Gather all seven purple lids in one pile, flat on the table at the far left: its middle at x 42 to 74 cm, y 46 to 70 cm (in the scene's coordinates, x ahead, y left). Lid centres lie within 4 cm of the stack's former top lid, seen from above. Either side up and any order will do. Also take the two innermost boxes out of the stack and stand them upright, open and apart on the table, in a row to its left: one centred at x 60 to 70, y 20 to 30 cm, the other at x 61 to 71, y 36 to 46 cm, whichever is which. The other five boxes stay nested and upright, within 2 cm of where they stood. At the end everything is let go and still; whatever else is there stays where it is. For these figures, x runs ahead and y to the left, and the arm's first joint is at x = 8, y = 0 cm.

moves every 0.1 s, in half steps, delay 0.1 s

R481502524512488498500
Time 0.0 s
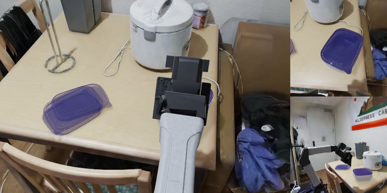C545 R525633367512566574598501483075

R462504549522476495500
R464506545520478496500
R449524545517470496500
R440534547516468497500
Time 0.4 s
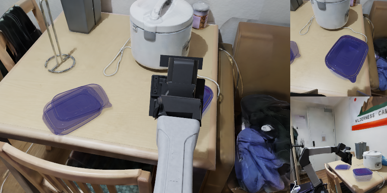C545 R522632372508559580599501489075

R434542546516464497500
R430548547514462499493
R430552550517460499493
R433556547514462499500
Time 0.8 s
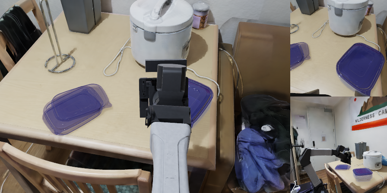C545 R513636378495552586600500505067

R426560545513460500500
R424556546516458500500
R428552541516460500500
R426556539516460500496
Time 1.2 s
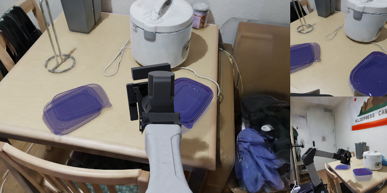C545 R504643384482546587598500521067

R424556539514458501500
R427554537514460501500
R426558532513460503500
R424560531513458503500
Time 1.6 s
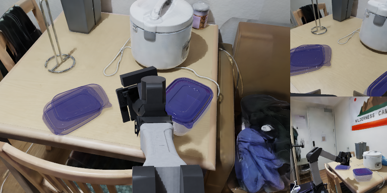C545 R493651392464539585592499540063

R428560525513460503500
R425564525511460504494
R425562525511458504494
R428558523511460504500
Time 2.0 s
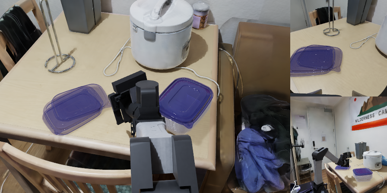C545 R483659397449534579583498555057

R429556527511462504500
R430546534514462507500
R432540537514464507500
R438546535511472507500
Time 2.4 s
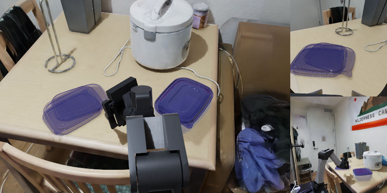C545 R475669401437532571575499567057

R447552527505480503500
R454552522504484502500
R467540514501488502500
R476536509500492500500
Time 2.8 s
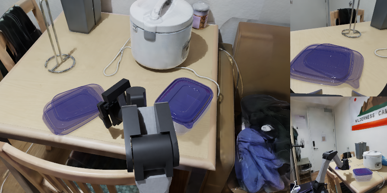C545 R468675407429527565567499574057

R481534508
R481538508
R480544504497496500500
R484542500494498499500
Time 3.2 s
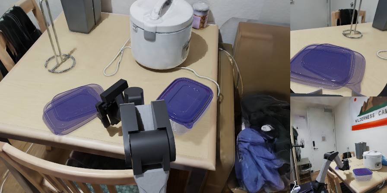C545 R465678410428526564566498575057

R486538499494498499500
R488534502
R487536503
R487540500493498498500
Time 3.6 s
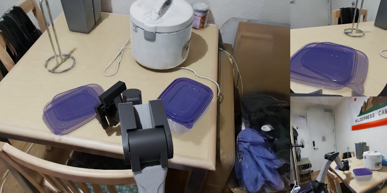C545 R464681411427526563565498576057

R490538498492500499500
R492532496493500498500
R496530495493500498500
R496530495493500498500
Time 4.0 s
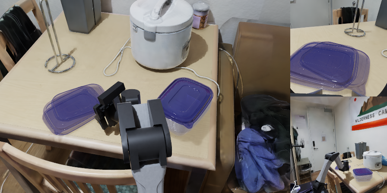C545 R463682411427526563565498576057

R495530494493500498500
R496530493492500499500
R496528493492500499500
R498520494
R500510497
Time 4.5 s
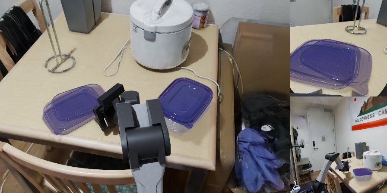C545 R462685411427528562564499576057

hold
hold
hold
hold
hold
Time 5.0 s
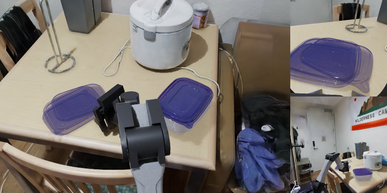C545 R462686410427529562565500576057

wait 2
R497504503
R493510504503502500500
R486512501
R480510501500500500500
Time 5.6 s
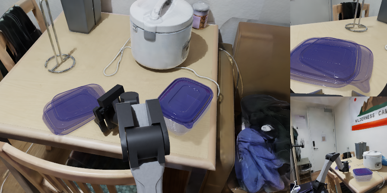C545 R462687411427529562565500576057

R473506502
R468508503
R471510506
R474512506
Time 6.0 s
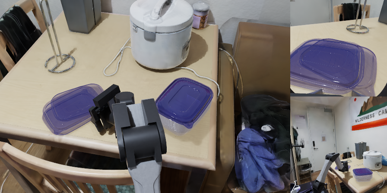C545 R458687412427528562565500576057

R475512507
R472512507
R471514508
R469514507
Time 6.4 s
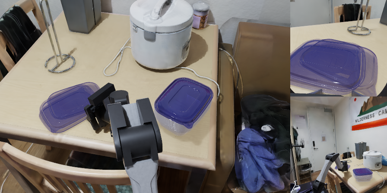C545 R454687414427528562565499576057

R469516507
R468516505494500499500
R468518505494500499500
R468518505494500499500
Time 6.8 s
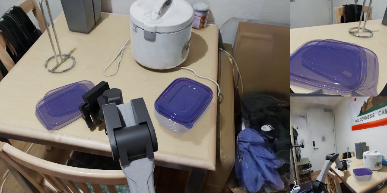C545 R449687416427527562565499576057

R468518503494500499500
R468520503494500499500
R468520503493498498500
R467522504493498498500
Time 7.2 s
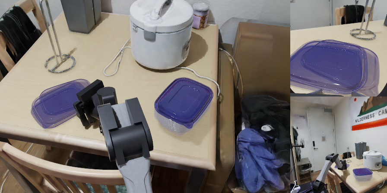C545 R444687418426527562565499576057

R467522501493498498500
R467522501493498498500
R467524498493498498500
R466524499493498498500
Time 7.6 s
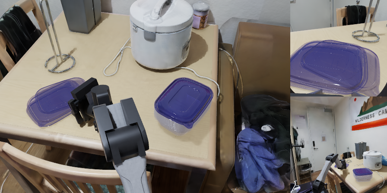C545 R438687421426527562564500577057

R466526499493498498500
R466526499492498496500
R466526499492498496500
R466526497492498496500
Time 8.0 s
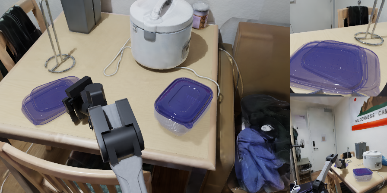C545 R433687423425526561563500577057

R466528497492498496500
R467528498492498496500
R467528498492498496500
R467530498492496496500
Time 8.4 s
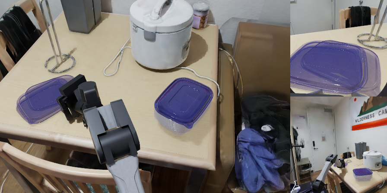C545 R428687424425526561563500578057

R468530495492496496500
R468530495492496496500
R467530494492496496500
R465530495492496496500
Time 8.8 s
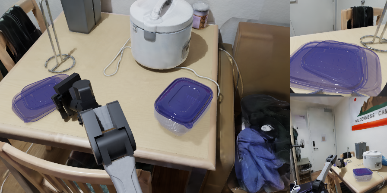C545 R423687426424526560562500579056

R465530495492496496500
R465532495492496496500
R465532495492496496500
R465532495492496496500
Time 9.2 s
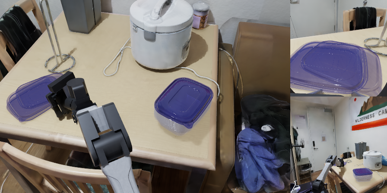C545 R417687428423526559561500580056

R465530495492496496500
R464528494493496498500
R464528494494496499500
R467528494496496501500
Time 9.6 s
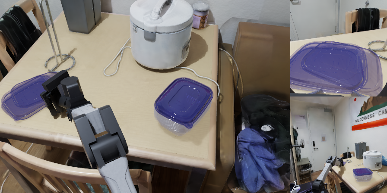C545 R412687429422525557559500580056

R468528495
R468528495496498501500
R465528495497496500500
R462526495498496501500
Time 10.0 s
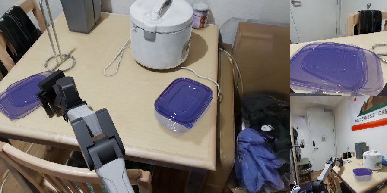C545 R407687431421523557559500581056

R478514489
R496502483
R512486477495498497500
R520474474495498497500
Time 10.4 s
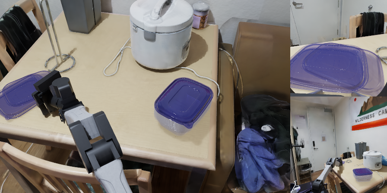C545 R403687431420521557558500582056

R523460474495498497500
R521444478
R515444487
R509446492
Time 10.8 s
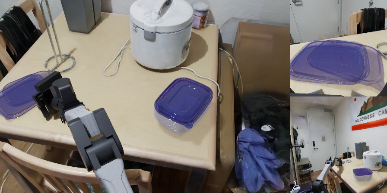C545 R406686427421526556558502581056

R505452496505496503500
R503460495
R503464495
R503462495
